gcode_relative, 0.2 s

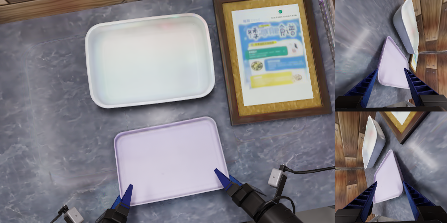R 199 -106 95, 71 38 -59, -37 -52 -77, 77. L 200 167 96, 71 -38 -60, 36 -53 77, 77. Camera 292 32 1011, 11 -2 -99, -18 -98 0

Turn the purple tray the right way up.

T1 G91 G1 X-1.9 Y-0.7 Z-12.8 A-0.1 B2.2 C0.0 S74.7
T2 G91 G1 X-2.9 Y-0.3 Z-12.9 A-0.4 B2.3 C0.1 S75.3
